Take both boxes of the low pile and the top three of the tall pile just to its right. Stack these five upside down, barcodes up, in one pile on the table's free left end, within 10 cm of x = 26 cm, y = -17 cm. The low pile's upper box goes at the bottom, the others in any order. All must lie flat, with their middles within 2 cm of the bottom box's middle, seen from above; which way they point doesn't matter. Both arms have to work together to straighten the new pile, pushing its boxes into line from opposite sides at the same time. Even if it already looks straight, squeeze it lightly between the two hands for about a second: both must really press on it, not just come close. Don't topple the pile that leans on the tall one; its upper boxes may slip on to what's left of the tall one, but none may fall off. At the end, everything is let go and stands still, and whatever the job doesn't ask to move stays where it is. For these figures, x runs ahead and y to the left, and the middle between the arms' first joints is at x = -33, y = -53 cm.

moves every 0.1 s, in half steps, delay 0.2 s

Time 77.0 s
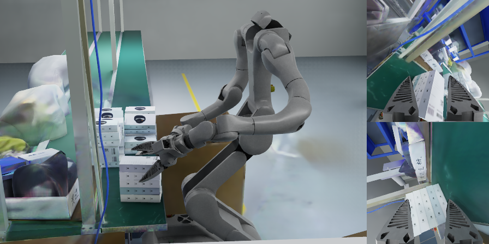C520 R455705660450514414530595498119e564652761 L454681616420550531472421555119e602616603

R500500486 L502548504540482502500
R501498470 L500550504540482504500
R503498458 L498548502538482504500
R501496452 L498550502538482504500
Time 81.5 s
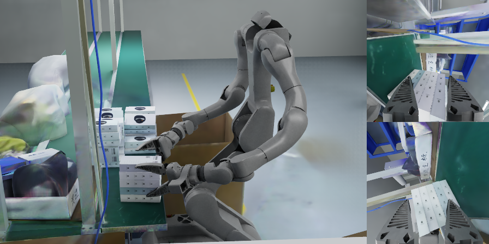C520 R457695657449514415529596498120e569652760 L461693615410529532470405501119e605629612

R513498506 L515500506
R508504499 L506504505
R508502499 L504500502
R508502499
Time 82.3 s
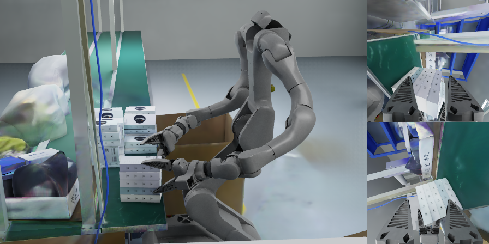C520 R460692659450514415530595498120e574654763 L465691615410530533469405501119e610627611

hold
hold
hold
hold
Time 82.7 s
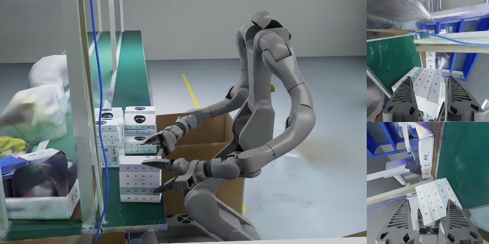C520 R460692659450514415530595498120e574654763 L465691615410530533469405501119e610627611

hold
hold
hold
hold
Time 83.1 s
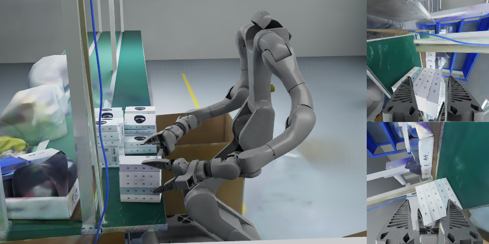C520 R460692659450514415530595498120e574654763 L465691615410530533469405501119e610627611

hold
hold
hold
hold
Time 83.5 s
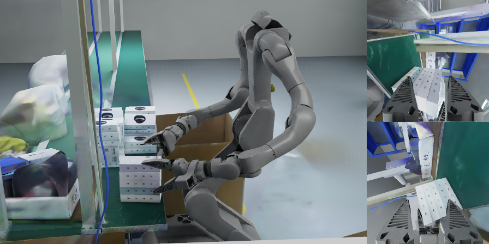C520 R460692659450514415530595498120e574654763 L465691615410530533469405501119e610627611

done
